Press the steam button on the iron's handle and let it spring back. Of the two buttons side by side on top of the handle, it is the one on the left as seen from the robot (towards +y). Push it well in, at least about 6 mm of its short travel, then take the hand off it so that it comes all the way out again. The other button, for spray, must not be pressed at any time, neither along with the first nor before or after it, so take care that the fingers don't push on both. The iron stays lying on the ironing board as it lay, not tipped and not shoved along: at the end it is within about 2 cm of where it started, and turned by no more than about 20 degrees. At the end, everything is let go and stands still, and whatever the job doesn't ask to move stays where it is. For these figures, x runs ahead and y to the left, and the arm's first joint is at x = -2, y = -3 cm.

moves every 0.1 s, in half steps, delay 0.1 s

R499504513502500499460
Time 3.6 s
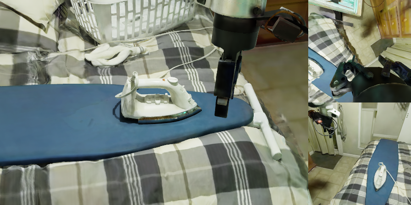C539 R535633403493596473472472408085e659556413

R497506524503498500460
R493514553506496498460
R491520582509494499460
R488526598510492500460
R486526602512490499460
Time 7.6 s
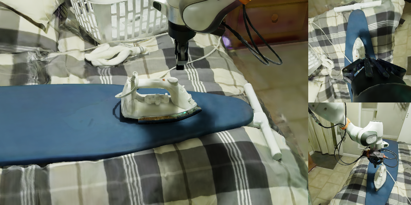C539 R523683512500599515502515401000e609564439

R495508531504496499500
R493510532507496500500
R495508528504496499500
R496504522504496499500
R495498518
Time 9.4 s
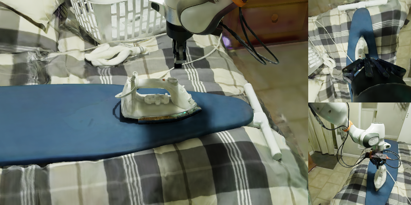C539 R522685517500598517504517402000e606567442

R500554532
R497554527
R494544519
R491536511
R491528504
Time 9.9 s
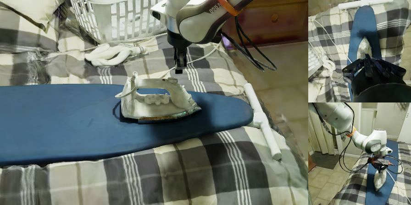C539 R523694522500598518505518402000e602570445

R493522500
R494518499
R496516498
R496518498
R495514496
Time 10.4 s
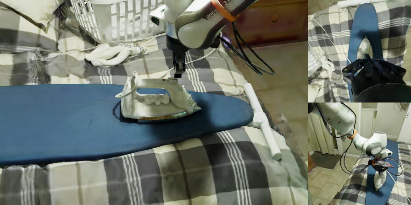C539 R523698523500598518505518402000e600572447

R495512496
R495510496
R497508495
R497506495
R497504495
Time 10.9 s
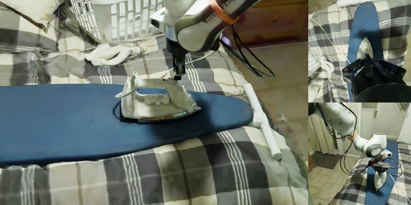C539 R523700524500598519505518402000e599573447

R497502495
R495500493
R497500495
R497500495
R498500497
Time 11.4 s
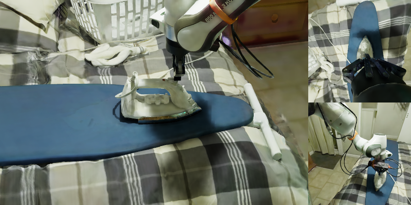C539 R523700523500598518504518402000e599573447

hold
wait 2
R498504497
R498506497
R498510497
R499512498
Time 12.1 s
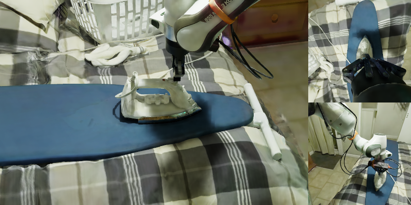C539 R522700523500599517504517402000e599573447

R499514498
R500514500
R500512500
R500512500
R500514500
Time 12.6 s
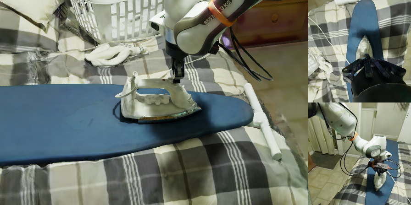C539 R522702523500599517505517402000e598574448

R500516500
R500520500
R500522500
R500518500
R500516500
R502512499
R500510500
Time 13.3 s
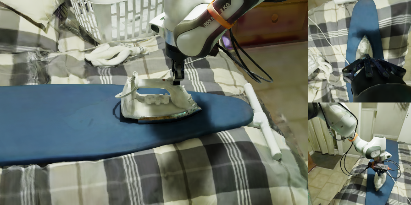C539 R522704523500599517505517402000e597575448

R500510500
R502510499
R502508499
R502506499
R500506497
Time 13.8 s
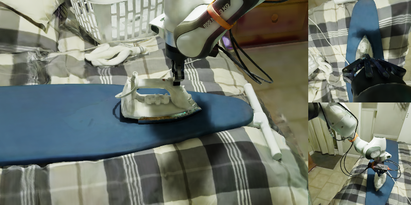C539 R522704523499599517505517402000e598574448

R500506497
R500506497
R500506497
R500506497
R500506497
R500506497
R500506497
R500506497
R500500497
R500496497
R500488497
R500482497
R499468496
R501454494
R503426490500500500540
R506402488500500500540
R516370481499500498540
R526346474498500497540
R540348470499498496540
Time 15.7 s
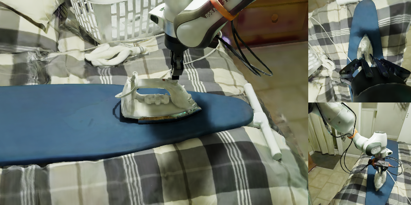C539 R521692523498598518504518402029e602570445

R549358466499498496540
R555388467499496496540
R560416468500496493539
R554446472500496493531
R544466479500496493522
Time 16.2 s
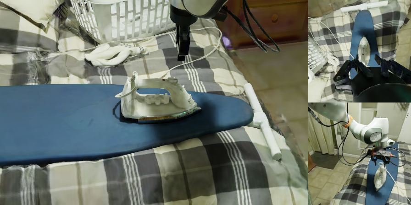C539 R524675520497598517503517402066e611564440

R537476484501496494514
R532480487501496494505
R531478488501496494500
R529476489501496494500
R528476491
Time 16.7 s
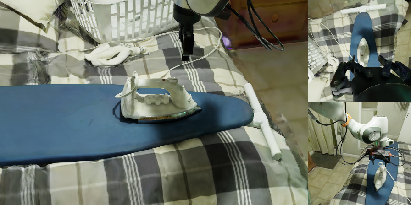C539 R527674519498599517504517402084e613562439

R519482492
R510490493
R504498495
R499504498
R497506502
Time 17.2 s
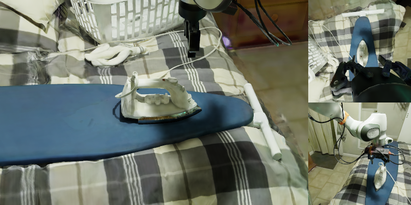C539 R530671517499599517505517402084e616561437

R496504505
R495504506
R495504506
R495504506
R493504505
R493502505
R493502505
R493500505
R493498505
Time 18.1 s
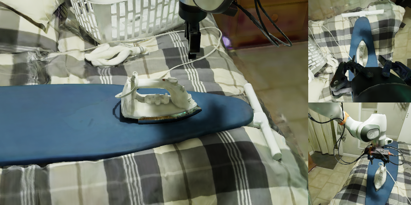C539 R530672517500599517505517402084e616561437

R493498505
R495498503
hold
hold
hold
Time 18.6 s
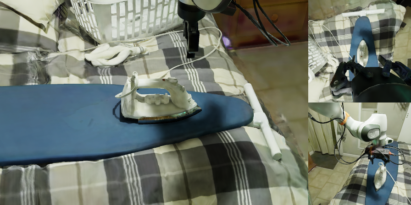C539 R529671518499599517505517402084e615561438

hold
hold
hold
hold
hold
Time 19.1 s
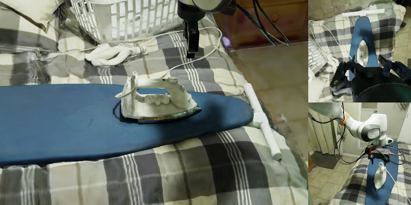C539 R529671518499599517505517402084e615561438

hold
hold
hold
hold
hold
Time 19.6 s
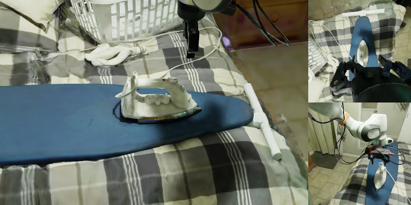C539 R529671518499599517505517402084e615561438

done
